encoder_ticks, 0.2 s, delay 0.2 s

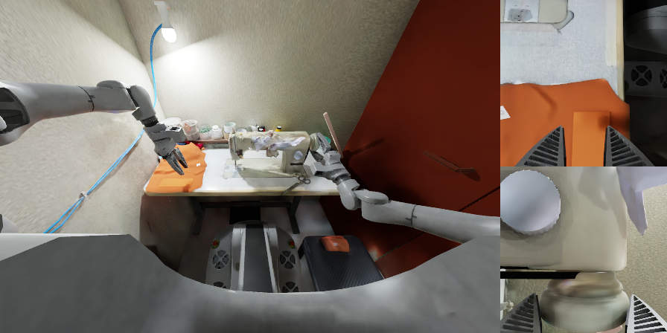R joints -66 -70 -58 -101 -19 -23 -42, 420 -320 176, 98 15 16, -16 1 99, 96. L joints -10 62 105 -75 -20 11 -77, 300 356 96, 1 -21 -98, -100 -3 0, 44. Base. Camera -233 24 544, 78 0 -63, 0 -100 0
1295,1256,1390,893,1830,1790,1575,96,1936,2755,3240,1194,1826,2175,1173,44,0,0,2048

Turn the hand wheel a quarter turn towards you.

1311,1439,1388,1174,1740,1890,1376,91,1936,2755,3240,1194,1826,2175,1173,44,0,0,2049
